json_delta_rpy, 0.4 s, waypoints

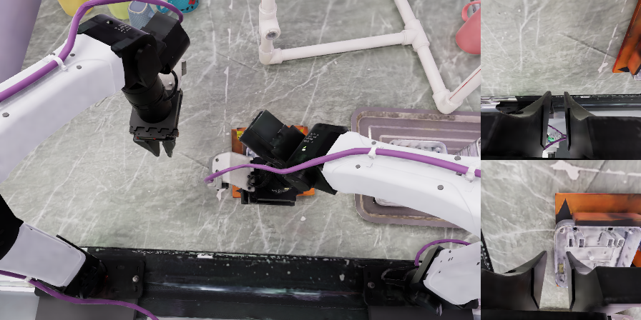R 170 -33 36, -2 37 -93, 100 6 1, 30. L 231 169 112, 0 0 -100, -5 -100 0, 21. Camera -2 7 706, 34 3 -94, 3 -100 -2

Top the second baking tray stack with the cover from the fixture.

{"right": {"position": {"x": -1.1, "y": -0.4, "z": -0.9}, "rotation": {"roll": 0.0, "pitch": 0.3, "yaw": 0.1}, "grip": 0.00}, "left": {"position": {"x": 0.0, "y": 0.0, "z": 0.1}}}
